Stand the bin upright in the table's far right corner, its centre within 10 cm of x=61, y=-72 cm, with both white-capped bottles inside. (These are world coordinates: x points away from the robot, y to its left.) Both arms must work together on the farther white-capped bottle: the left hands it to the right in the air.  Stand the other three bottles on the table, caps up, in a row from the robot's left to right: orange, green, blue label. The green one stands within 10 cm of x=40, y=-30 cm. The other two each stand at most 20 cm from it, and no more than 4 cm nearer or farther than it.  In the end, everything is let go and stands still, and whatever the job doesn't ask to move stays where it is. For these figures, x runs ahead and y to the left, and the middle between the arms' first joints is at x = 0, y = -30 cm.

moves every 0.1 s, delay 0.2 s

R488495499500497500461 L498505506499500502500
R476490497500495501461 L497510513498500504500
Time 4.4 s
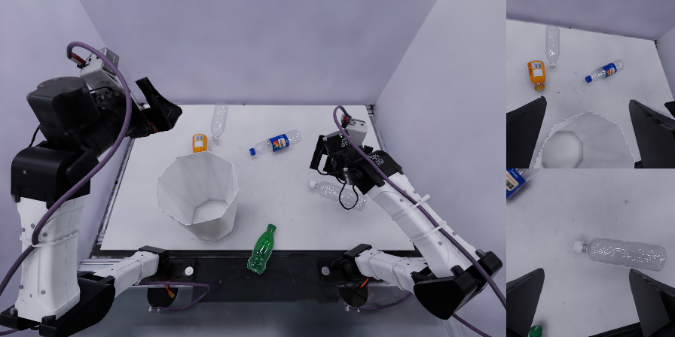C559 R562657348521569569595501470093 L448598347528530591591462484093

R463484496501492502472 L495515520497499506500
R458477496502493503500 L492517523498499508500
R462475496503494503500 L491518526498499509500
R464475495504495502500 L490516527499500509500
R466475494504496501500 L490512527501500509500
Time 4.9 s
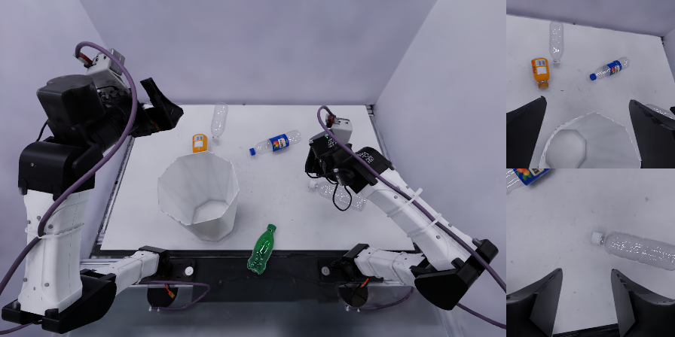C559 R550654346512570570598502482054 L447603351526535590593465487093

R467476494505496501500 L490508526502500509500
R466474494505496501500 L491506525503501509500
R467475494505497502500 L490507526503501509500
R468474494506497502500 L490509527503501509500
R467475494506497502500 L489510527502501509500
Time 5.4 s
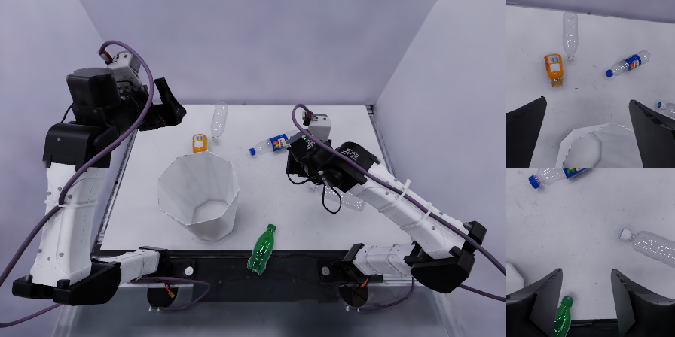C559 R532646343500569573600504496054 L445612361522544587596473489093

R467475493506496502500 L490511527502501509500
R467476493506496502500 L489510527502501509500
R465478493506496502500 L489510527503501509500
R465479492506496501500 L488510527502500510500
R465480493506496501500 L488510526502500509500
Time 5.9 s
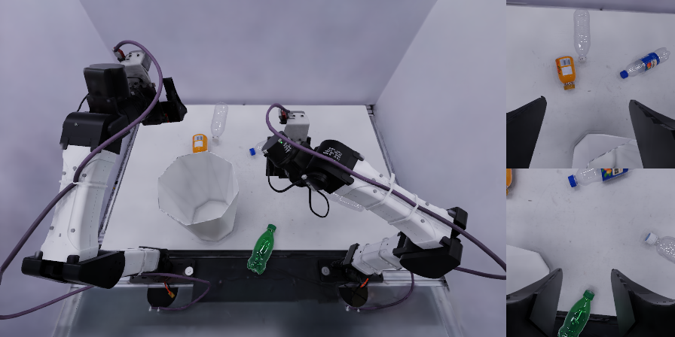C559 R516639339489565575599507508054 L442619369519549585598481489093

R464482492506496501500 L488511527502500510500
R464485492506496501500 L487510527503500509500
R466486493505496501500 L488508525503500509500
R477489496505498500500 L489504520503500507500
R482490498504499500500 L490503518503501507500
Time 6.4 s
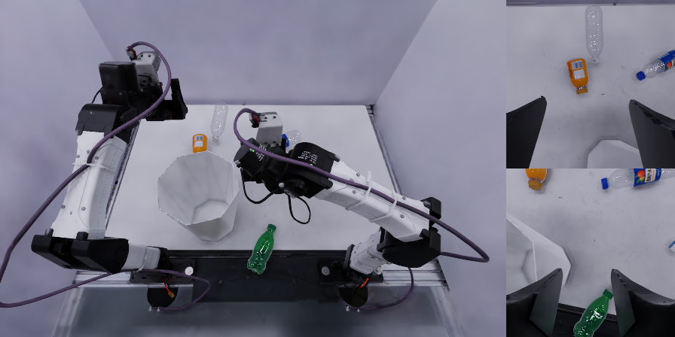C559 R499636334480563576598508519054 L439626377515553584599489489093

R486491498504500500500 L491501516504501506500
R485490498504500500500 L491499515504500506500
R486492498504500500500 L492499514504500505500
R489493499504500500500 L492500513503500504500
R492493500504501500500 L493499512503500504500
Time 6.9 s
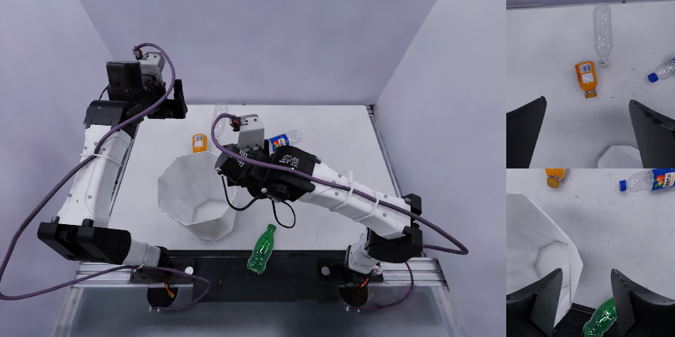C559 R491635331477562575597507524054 L438629381512554583599495489093

R493492500504501500500 L493499511503500504500
R493491500504501501500 L493498511503500504500
R493492500504501500500 L494497510503500503500
R495493501504501500500 L494497510504500503500
R497492502504501500500 L494495509504500503500
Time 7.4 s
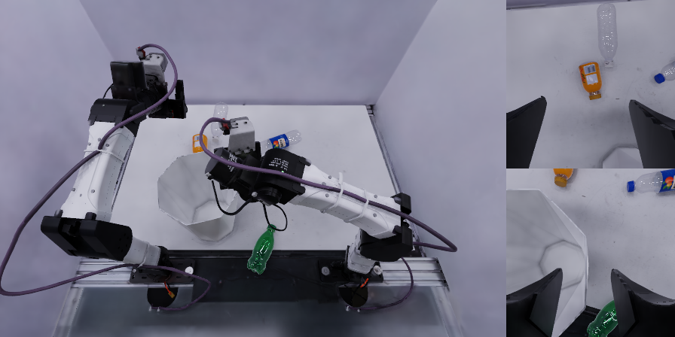C559 R487635330476561575596506526054 L437631383511556582599497489093

R500493503503502500500 L494493507504500502500
R501492503503502501500 L495494506504500502500
R501492503503502501500 L495494506503500502500
R502493503503502500500 L495494506503500502500
R501493503503502500500 L495495506503500502500
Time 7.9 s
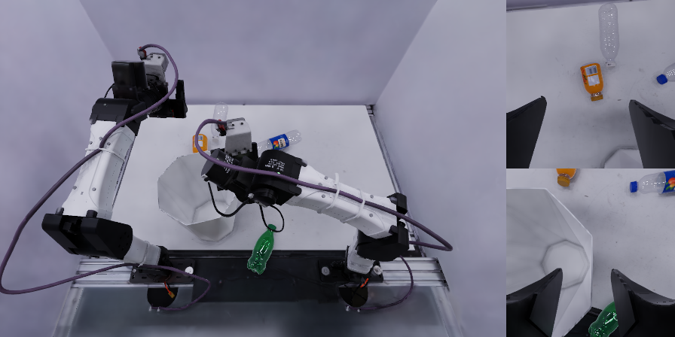C559 R486635330475561575596506526054 L437631384510555583599498489093

R501494502 L496494505503500501500
R501498501 L497493504503500501500
L499494502
L500495501
L500496500
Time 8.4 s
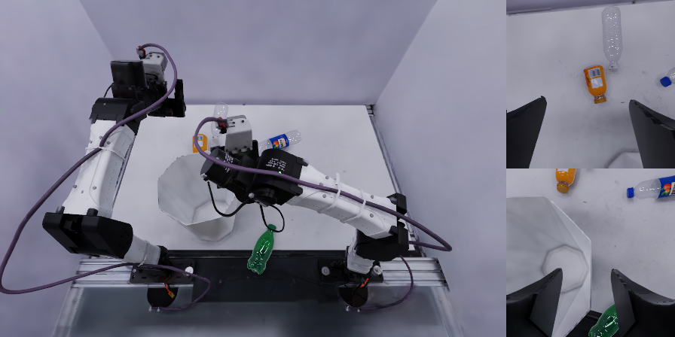C559 R486633331476559577597506525054 L435631386510554584599500489093

L501497500
L500497500
L500498500
hold
hold
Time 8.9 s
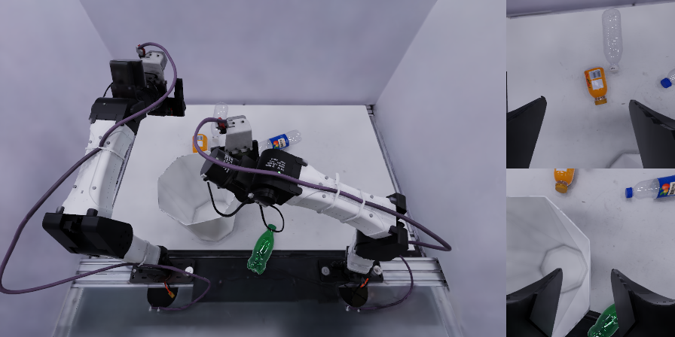C559 R486633331477559578597505525054 L435630386510553584599500489093

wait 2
R500509500
R500518499
R500525501
R500519501501499503500
R500505502502499508500
R500496503502499510500
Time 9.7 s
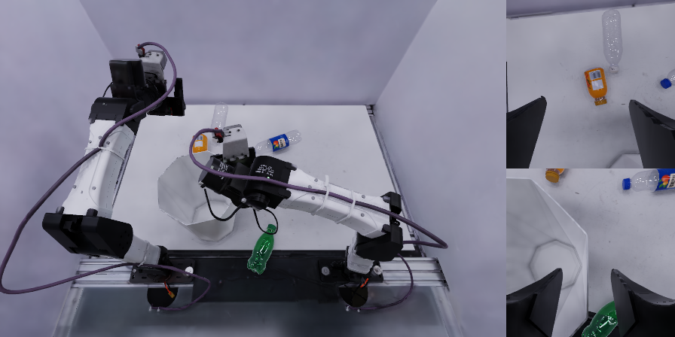C559 R486645331482562576597498525054 L435630386510553584599500489093

R500493503502499509500
R499492502502499508500
R500496502501499506500
R501498502501499505500
R502498503501499504500
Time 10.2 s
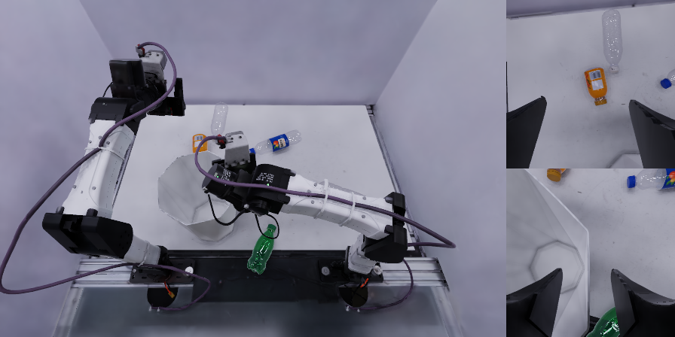C559 R485647331479560577597502525054 L435630386510553584599500489093

R503498503501499504500
R503495503501499505500
R504492503501499504500
R504489503501499504500
R505488503501499504500
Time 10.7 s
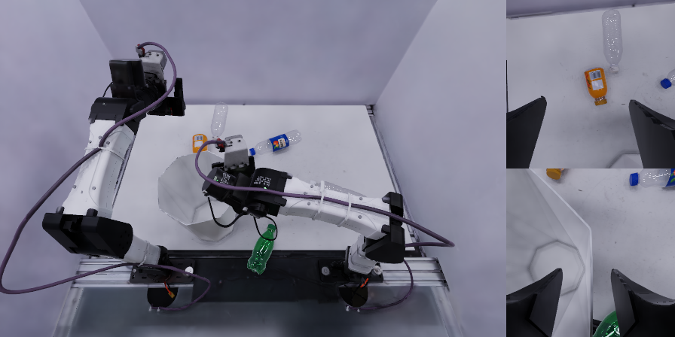C559 R485650331478560577597503525054 L435630386510553584599500489093

R505488502501499504500
R505488503500499504500
R505490502500499504500
R503494502
hold
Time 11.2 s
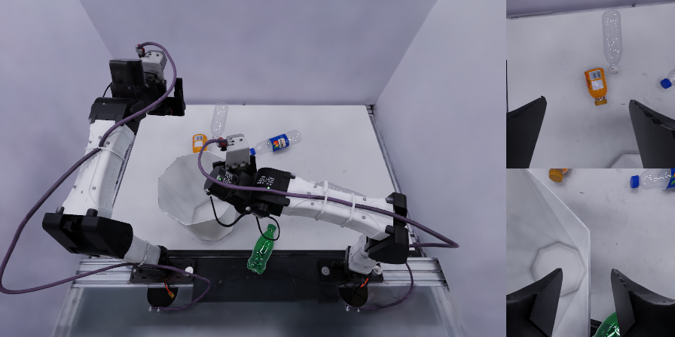C559 R486647332476559578597506525054 L435630386510553584599500489093

R498505499
R498506499
R499505499
R499504500
R499503500
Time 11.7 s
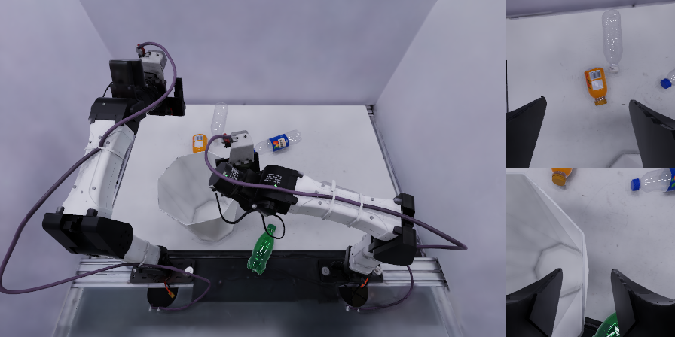C559 R486647332475558577596507526054 L435630386510553584599500489093

R499503500
R499503500
R499503500
R499503500
R499503500500500499460
R499503500500500499460
R499503500500500499460
R499502500500500499483
R500501500500500499490
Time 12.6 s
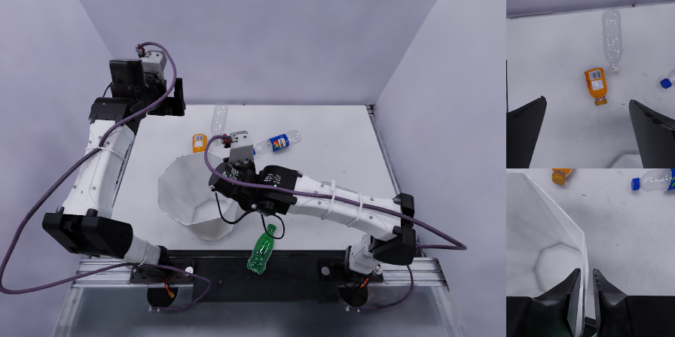C559 R486647332475559577596507526010 L435630386510553584599500489093

hold
hold
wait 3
R503489502500501499498
R506477505
R517470511499504499498
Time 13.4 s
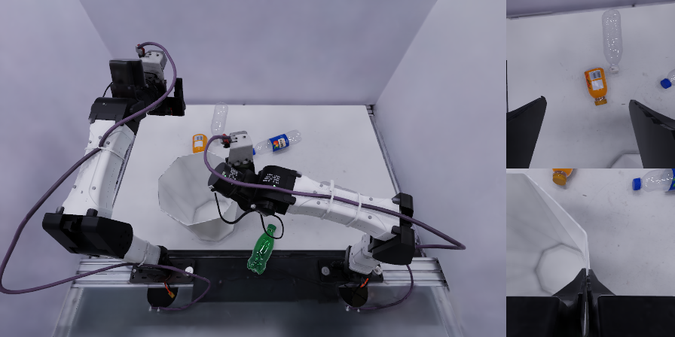C559 R486647332475559577596507526002 L435630386510553584599500489093

R529464517499507500498
R538461523499509503498
R541462525500511506498
R540466524501511509498
R540467521501510510498
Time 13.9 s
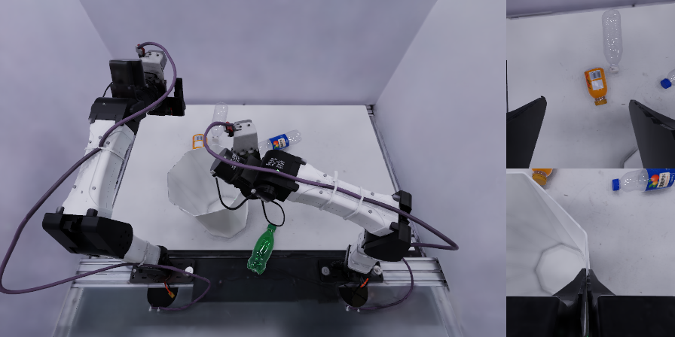C559 R495642338486563576598498519002 L435630386510553584599500489093

R529466513503507512498
R533464511504508513498 L501504500
R535465511504508514498 L501508500
R542468514504510514498 L502511500499499500500
R534471512504509513498 L502510501
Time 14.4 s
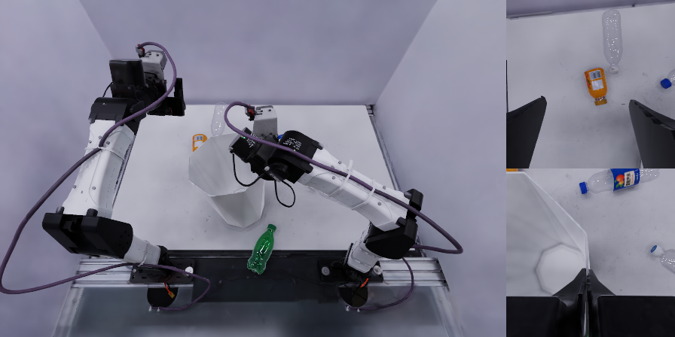C559 R507640345495566575600497509002 L435631386510553584599500489093

R534473511505509511498 L503509502500498499500
R533474510505508511498 L504511503
R539475513504510511498 L505516503500497499500
R533474511505509511498 L504512502
R534471511507509511498 L504508502502497499500
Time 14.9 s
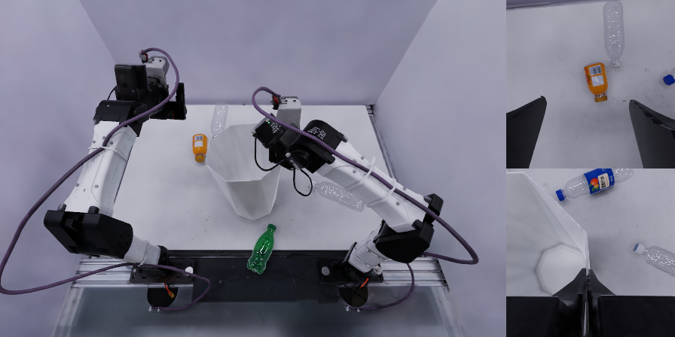C559 R522639350504567574600498497002 L435638386508557581600499490093

R532471510507508511498 L506508503502498499500
R538470513507509511498 L508513503501498499500
R531471511507508511498 L508508502
R531470511508507510498 L508508502
R530468511509506509498 L507510503502498499500
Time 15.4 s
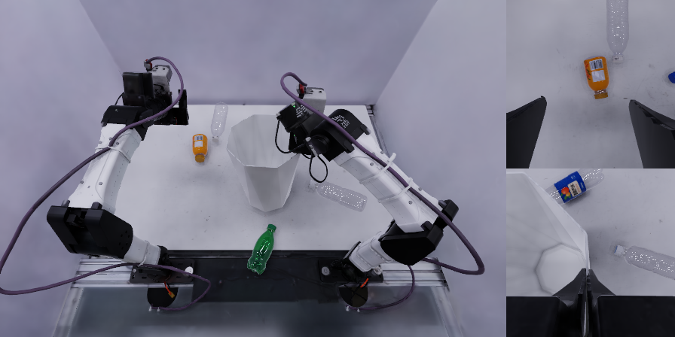C559 R537637356514568572599498483002 L435644386507560580600498493093

R535465514509508510498 L508514502502497499500
R529464511510507510498 L508508502502498500500
R529460512512507509498 L508507502503498500500
R527459513513505509498 L507507503503498499500
R534458516513506508498 L507513502502498499500
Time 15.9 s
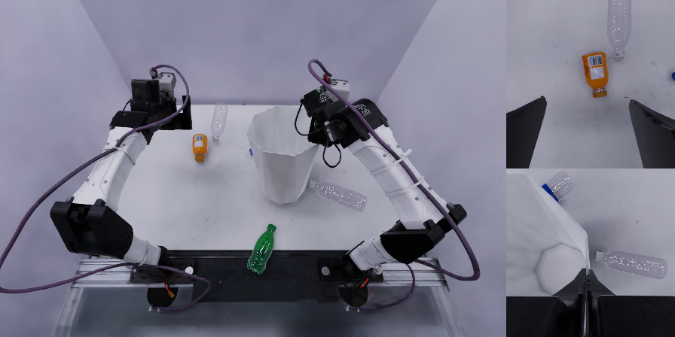C559 R550635360522569569596496473002 L436649386505561579600498495093

R528461513513506508498 L507509501
R528461515513506507498 L508509502502498499500
R526464516512505506498 L508509503503498499500
R533465520512507506498 L508514502502498499500
R527469519512506505498 L507512501
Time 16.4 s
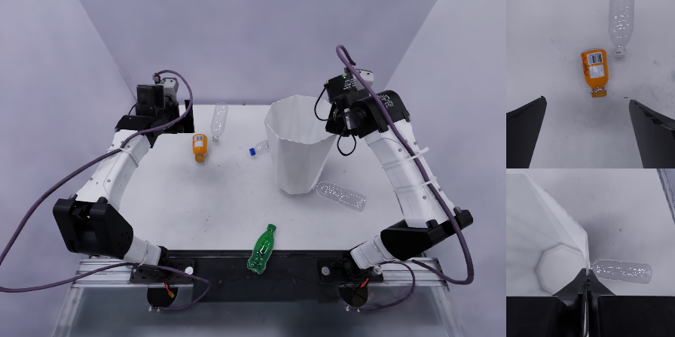C559 R562630364526568569594497466002 L437654386504562578600497497093

R526473521511506505498 L507511502502498500500
R525475523511505505498 L507511503502498500500
R530473528513506505498 L508515503502498499500
R526473523513506505498 L507513502
R525473525515506504498 L507514503501498499500
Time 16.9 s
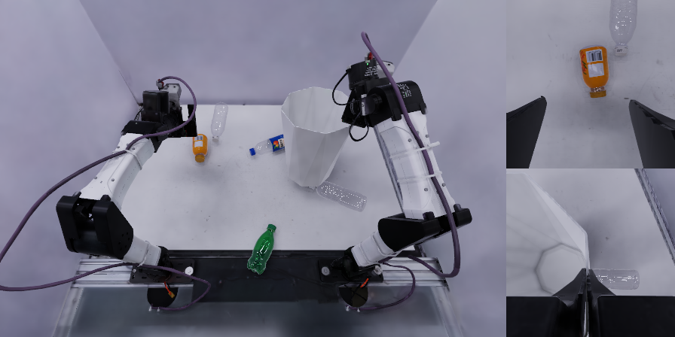C559 R576629370534568564590496456002 L437660386503563577600497499093

R524472529516505504498 L507515503501498500500
R530473533517506504498 L508519503501497500500
R526472530517506504498 L508517502
R526475531517506504498 L507518502500498500500
R524475533517505504498 L507516503501498499500
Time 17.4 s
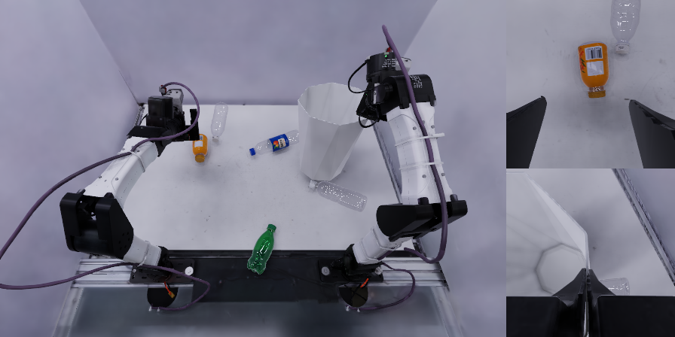C559 R590631376541569560585494448002 L438666385502564577600496501093

R530476537518506504498 L507519502501498499500
R526474532518505503498 L507516501
R526477532518505502498 L507517501500498500500
R525477532518504502498 L507517502
R530479536519505502498 L507520502500497500500
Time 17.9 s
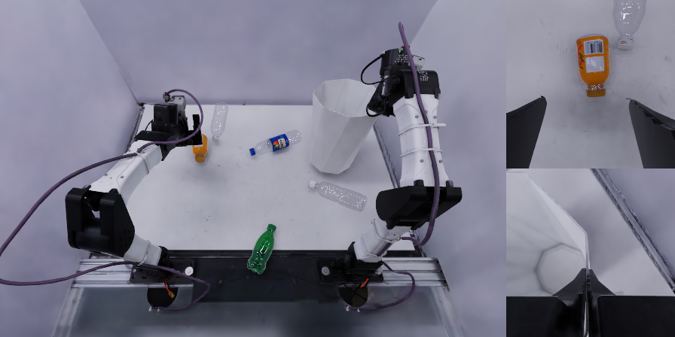C559 R600635383546569556581495441002 L439672385501565576600495503093

R526477532518504502498 L507518501
R527479533518504501498 L507517501
R525479534519503501498 L507517501501498499500
R527479537520503500498 L507518500
R524477534520503500498 L507516500501498500500
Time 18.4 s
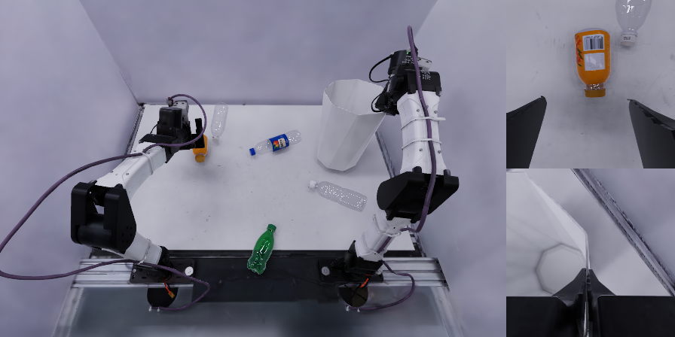C559 R610641388548570553577495436002 L439677385499567575600495505093

R520479533519502500498 L507514500
R514482530517501500498 L507512501501498500500
R511485529515501500498 L506511501
R510487527514501500498 L505511501
R509488525513501500498 L505510500
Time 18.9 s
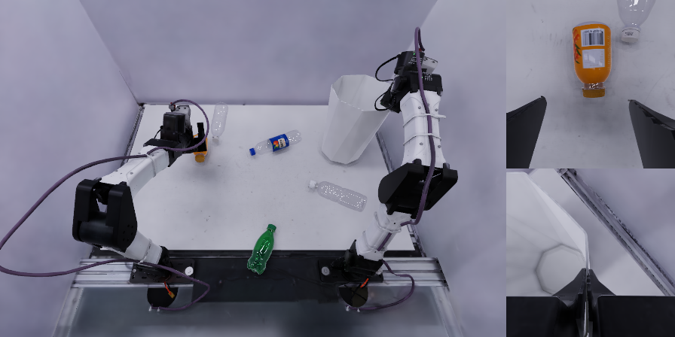C559 R617643395550567555575499434002 L440682385499567574600494507093

R509489522512501500498 L505509499
R508490520511501500498 L506508499
R508492518510501500498 L506508499501499500500
R508493517509501500498 L506508499
R508494517508501500498 L505508499
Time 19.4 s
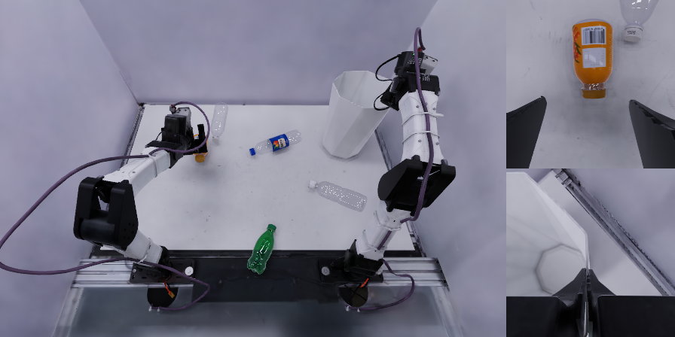C559 R619644400551564558574502433002 L440685385498567574600494508093

R507494514508501501498 L505507499
R506493512507501501498 L505506500
R505493510507501501498 L505505500
R504493510506501501498 L505504499
R504492510506501501498 L505504499
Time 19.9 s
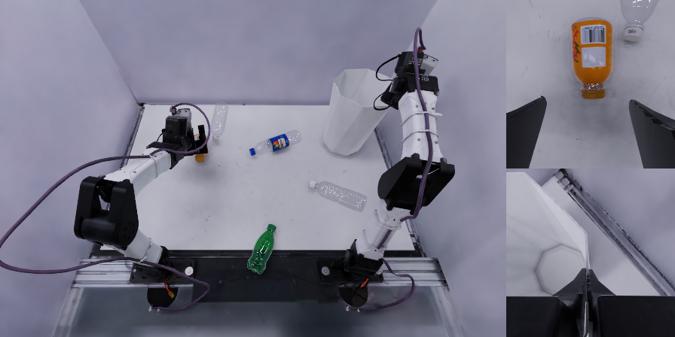C559 R620645402551563559574503433002 L440686385498567574599494508093

R504492509506501501498 L504503499
R504492508506501501498 L502502500
R502492506506500500498
R500491504505500500498
R500491503505500500498
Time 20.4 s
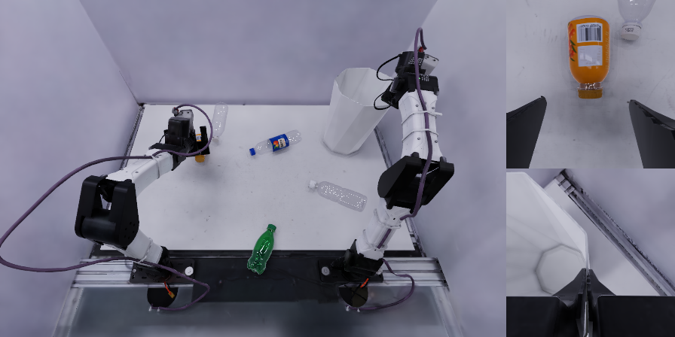C559 R621645403551562559574504433002 L442686385498566575599494508093

R499491502504500500498
R499491502504500500498
R499491502504500500498
R499492501503500500498
R499493500
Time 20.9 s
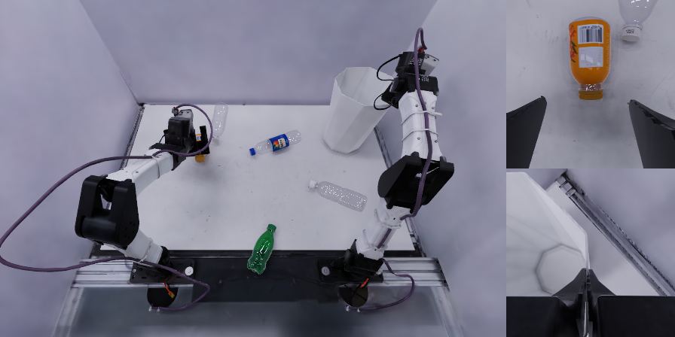C559 R621645404551561560574505433002 L442686385497566575599494509093

R499493499
R499494499
R499494499
R499494498
R499494498
R499494498
R500494498
R500494498
R500494498
R500495499
R500495499
R500495499
R500495499
R500496499
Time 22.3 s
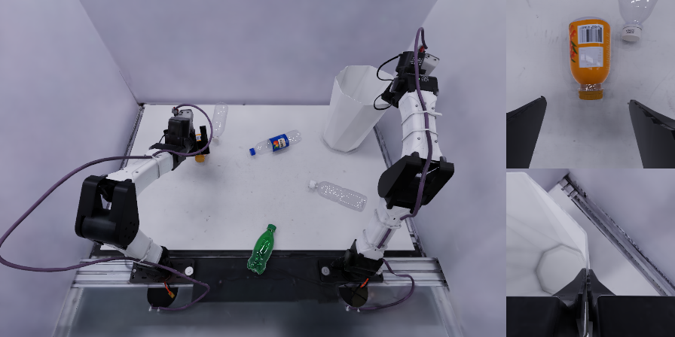C559 R621645404551561561574506433002 L442686385497566575599494509093

R500498499
hold
hold
hold
hold
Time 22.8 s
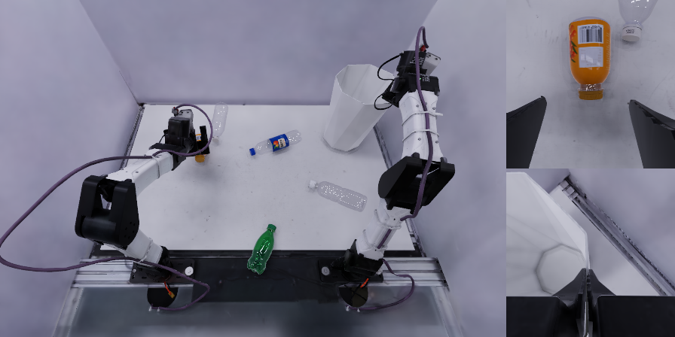C559 R621644404551560562574506433002 L442686385497566575599494509093

hold
R500501500 L500511506
R500503501 L501522512499499500500
R500505501 L502533520
R500506501 L502534524
R500507501 L502525526504499499500
R500508501 L501510524506499499500
R500510501 L501502524508499499500
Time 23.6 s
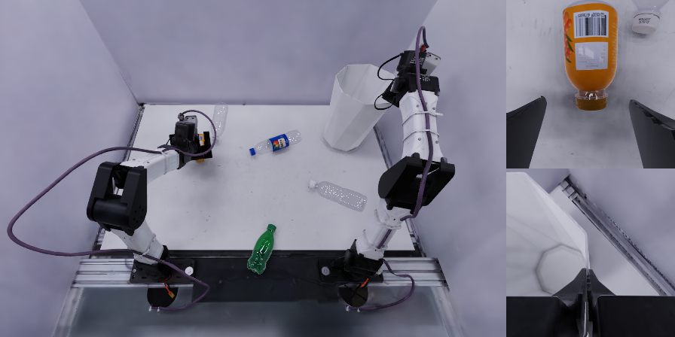C559 R621644404551560562574506433002 L442700387496571570600496509093

R500511502 L500499523508499499500
R500511502 L500499523507499499500
R500511502 L499499521506499499500
R500510502 L499496520506499499500
R500509502 L500490519507500499500
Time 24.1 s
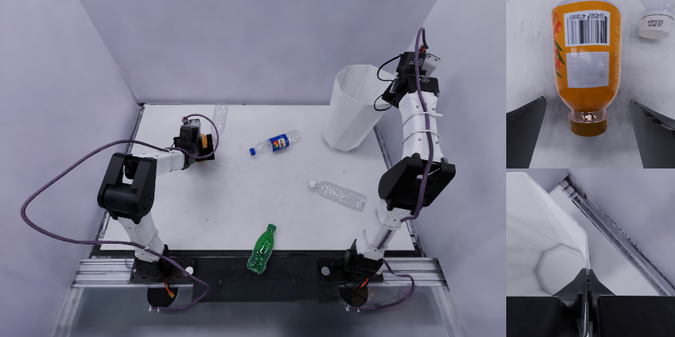C559 R621645404551560562574506433002 L443708391496572570600496509093

R499509502 L500488521508500498500
R499510502 L500488521508499499500
R499510502499500501498 L499491521507499499500
R499509502 L498492520506499499500
R499507502 L499490519506499499500
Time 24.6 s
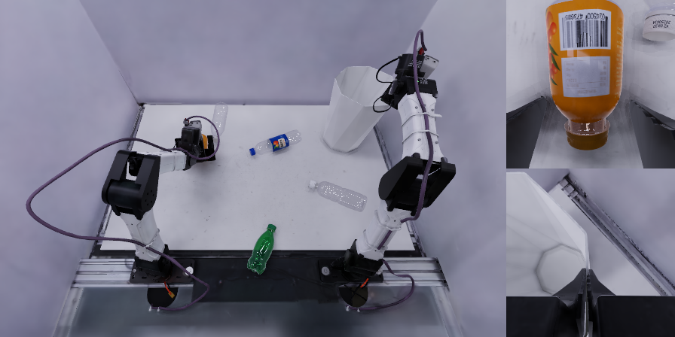C559 R621646404551560561574506433002 L443711392497571571600496509093

R499507502 L498487517506499499500
R500507502 L498487515506499499500
R499507501 L498487514505499499500
R499506501 L498487514505499499500
R500505501 L498488514505499499500
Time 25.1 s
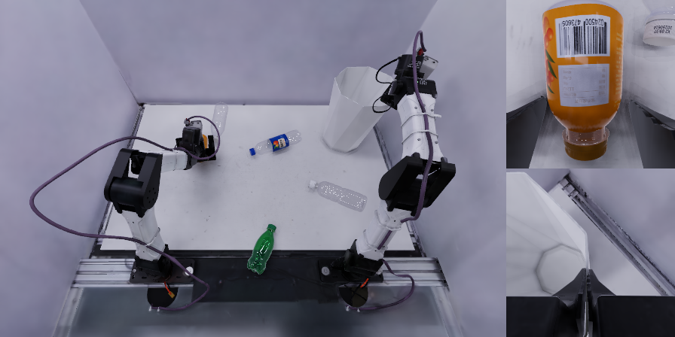C559 R621646404551560562574507433002 L443711393496570571600496509093

R499505500 L497488513505499499500
R500504500 L497492509504499499500
R500504500 L496496505
R500504499 L497499501
R500504499
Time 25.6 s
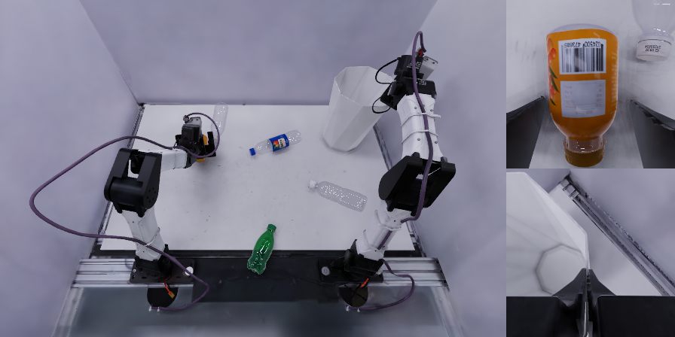C559 R621647404551560562574507433002 L443708397496567574599495510093

R500504500
R500504499
R500504500
R500504499
R500504500
R500504500
R500504500499500500540 L500500499499501500460
R500504499499500500540 L501500499499501500460
R500504499498500500540 L501500499499501500460
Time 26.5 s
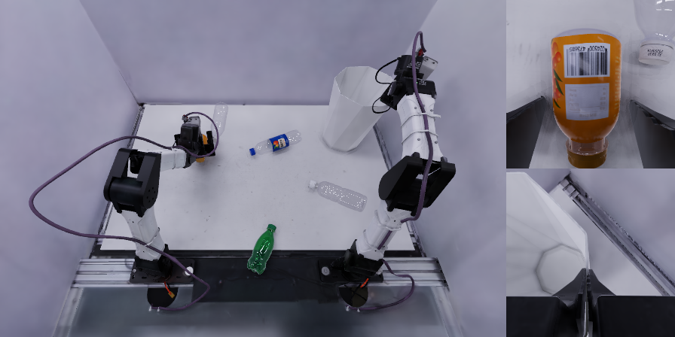C559 R621647405551560562574508433007 L442708397496567575599494510083

R500505497497500500525 L500500499499500501460
R500504497497500499521 L500500499499500501460
R500504497497500499512 L500500499499500501460
R500503497
R500503497
